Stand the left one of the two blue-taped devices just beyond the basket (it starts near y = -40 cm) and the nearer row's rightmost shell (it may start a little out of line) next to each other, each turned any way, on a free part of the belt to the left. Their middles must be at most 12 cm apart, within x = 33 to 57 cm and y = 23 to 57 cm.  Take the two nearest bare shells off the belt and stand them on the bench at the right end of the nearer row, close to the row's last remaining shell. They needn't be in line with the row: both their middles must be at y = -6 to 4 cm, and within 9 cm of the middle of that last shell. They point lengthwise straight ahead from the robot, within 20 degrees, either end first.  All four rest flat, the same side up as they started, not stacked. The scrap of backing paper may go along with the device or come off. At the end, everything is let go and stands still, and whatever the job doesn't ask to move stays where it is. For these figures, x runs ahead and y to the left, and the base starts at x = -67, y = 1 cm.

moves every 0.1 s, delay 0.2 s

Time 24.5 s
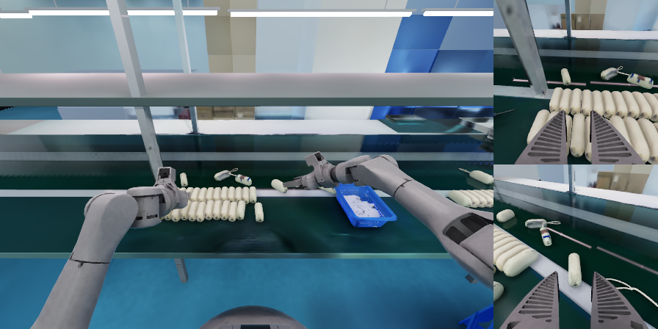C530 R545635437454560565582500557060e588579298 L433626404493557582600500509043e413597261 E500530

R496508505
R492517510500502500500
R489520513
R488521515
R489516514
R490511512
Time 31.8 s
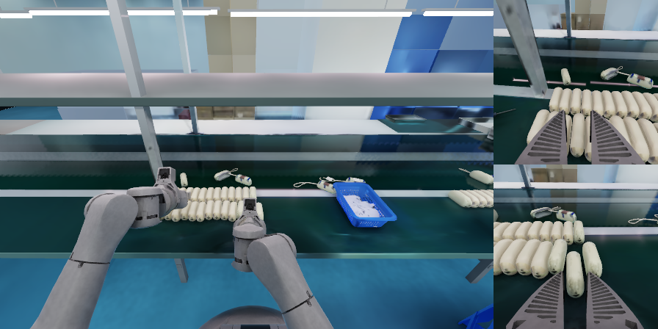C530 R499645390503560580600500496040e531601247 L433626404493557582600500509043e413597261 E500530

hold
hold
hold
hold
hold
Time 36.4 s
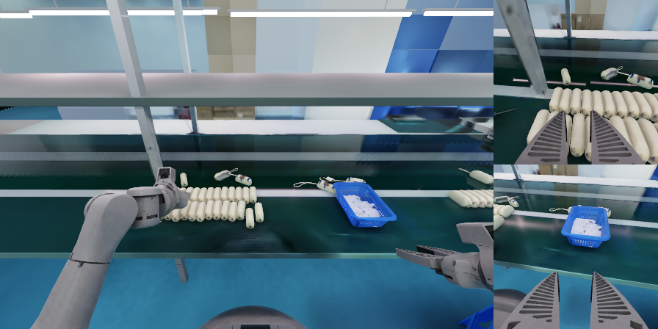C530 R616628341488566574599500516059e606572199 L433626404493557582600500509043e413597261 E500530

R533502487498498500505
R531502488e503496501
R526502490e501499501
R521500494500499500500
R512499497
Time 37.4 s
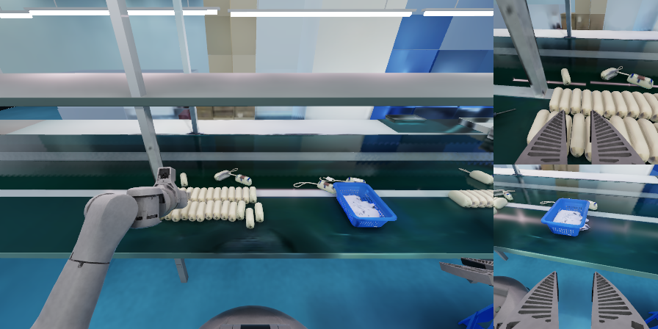C530 R637629333486568572598500519063e610567198 L433626404493557582600500509043e413597261 E500530

R506500498
R505500499500499500500
R505500499
R505500499
R503500499
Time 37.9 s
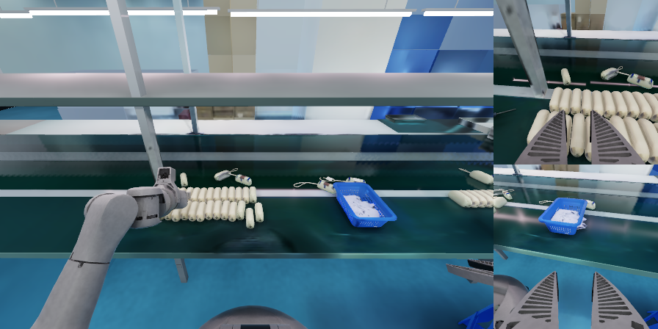C530 R641629331486568572598500519063e610566198 L433626404493557582600500509043e413597261 E500530

hold
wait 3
B506500506
B510500511
B515499516
B518499518
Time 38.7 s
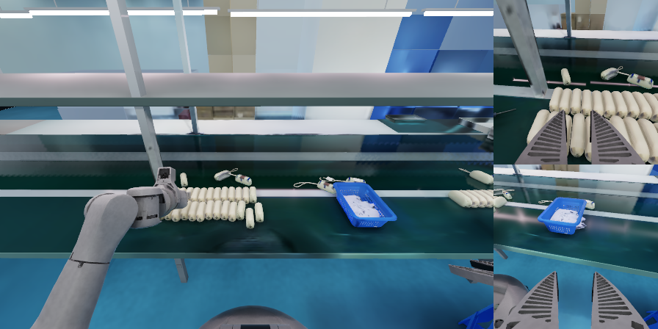C530 R642629332485568572598500520063e611566200 L432626404492557581600500510043e413597261 E500530

B519498519
B520497519
B520497519
B520496519
B520496519
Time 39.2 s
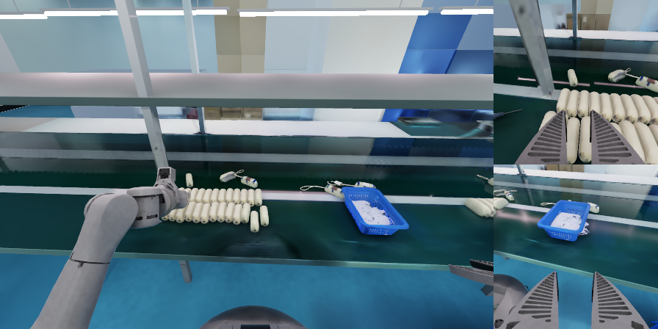C530 R644630329485568572598500520063e613567196 L435628401492557581600500510043e415599258 E500530

B520496519
B520496519
B519496519
B519496519
B519496519
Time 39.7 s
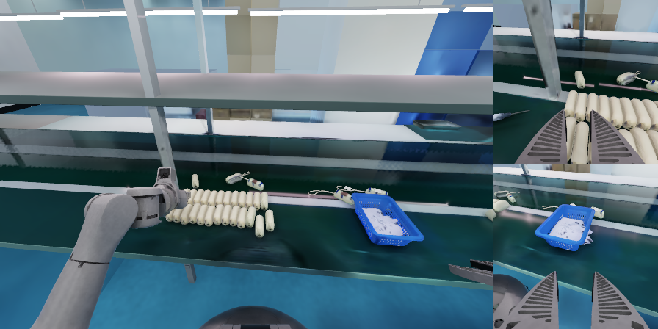C530 R645629330485568572598500520063e614566197 L436626402492557582600500510043e416597259 E500530

B520496519
B520496519
B520496519
B520496519
B519496519
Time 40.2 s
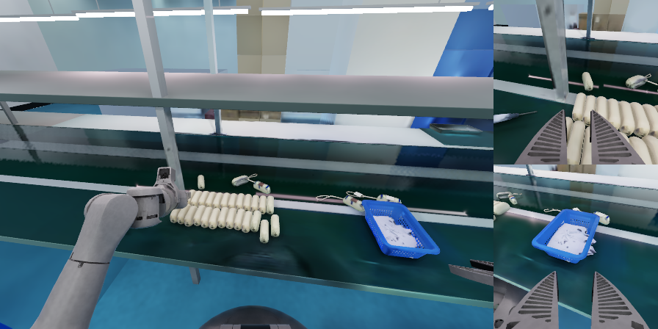C530 R646626329485568572598500520063e616563196 L437624400492557581600500510043e418595257 E500530

B519496519
B519496519
B520496519
B520496519
B520496519
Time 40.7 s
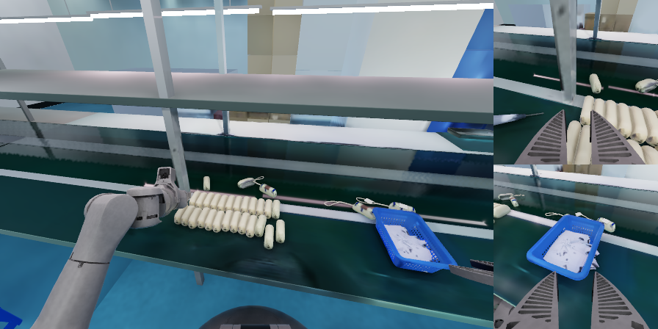C530 R649628331485568572598500520063e618565198 L439625403492557581600500510043e420597260 E500530

B520496519
B520497519
B520497519
B520497519
B520498519
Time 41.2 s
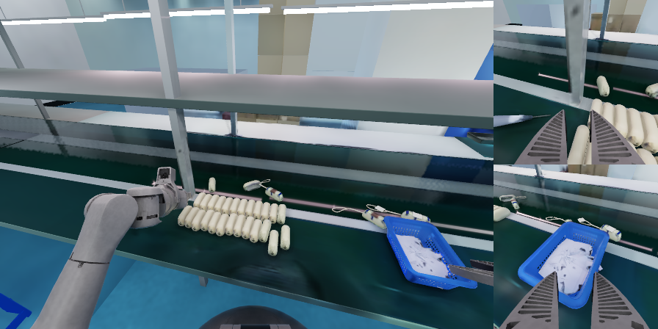C530 R647628330485568572598500521063e617565197 L437625400492557581599500510043e419596258 E500530

B520498519
B520499519
B520499519
B520499519
B520500519
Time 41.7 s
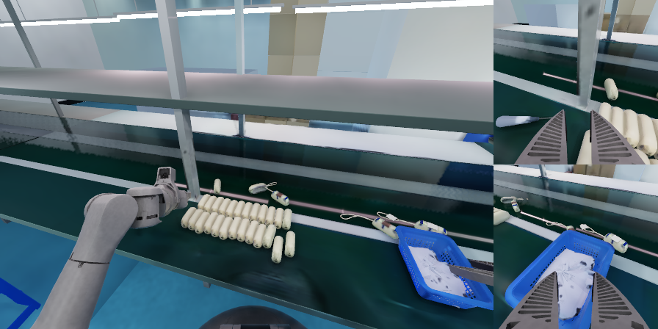C530 R645629330485568572598500520063e614566197 L436626402492557581600500510043e416597259 E500530

B520500519
B520500519
B520499519
B521499519
B521499519
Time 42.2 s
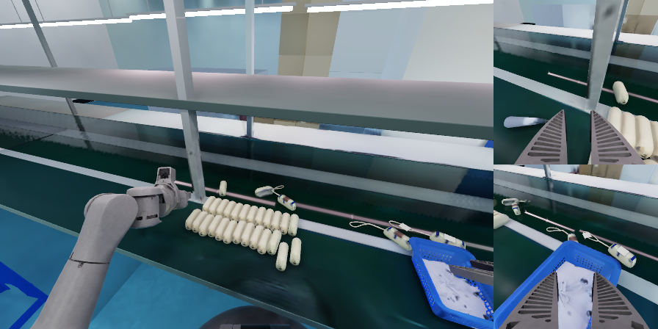C530 R646629337485568572598500521063e616567204 L436627408492557581599500510043e418598265 E500530

B521499519
B521499519
B520499519
B520499519
B520499519
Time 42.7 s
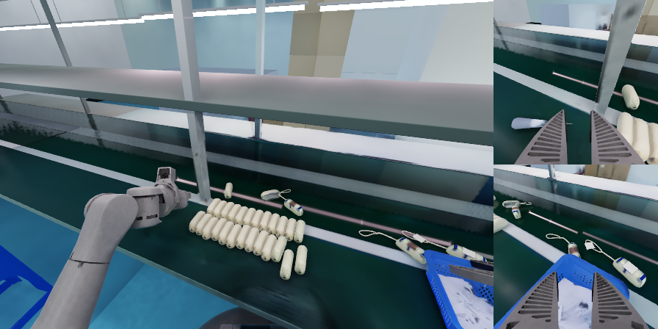C530 R644628335485568572598500520063e614566202 L435626406492557581600500510043e416597264 E500530

B520499519
B521500519
B521500519
B521500519
B521499519
